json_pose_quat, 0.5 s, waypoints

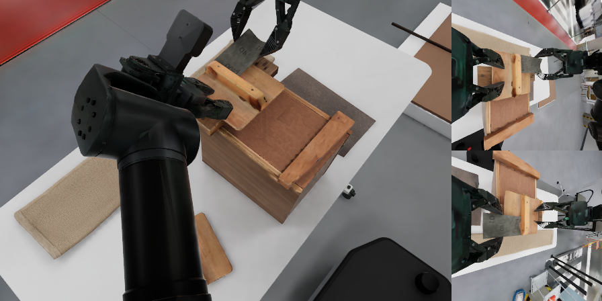R 590 -61 255, 4 59 -80, 100 1 5, 64. L 548 74 247, 4 -71 -70, -100 0 -6, 39. Camera 234 389 780, 36 -38 -85, -73 -68 0
{"right": {"position": [0.590, -0.061, 0.255], "rotation": [0.204, -0.662, -0.681, -0.238], "gripper": 0.064}, "left": {"position": [0.548, 0.074, 0.247], "rotation": [0.256, 0.643, -0.660, 0.291], "gripper": 0.039}}

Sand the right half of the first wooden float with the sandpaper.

{"right": {"position": [0.591, -0.060, 0.253], "rotation": [0.203, -0.663, -0.680, -0.239], "gripper": 0.054}, "left": {"position": [0.547, 0.075, 0.241], "rotation": [0.256, 0.645, -0.660, 0.289], "gripper": 0.038}}
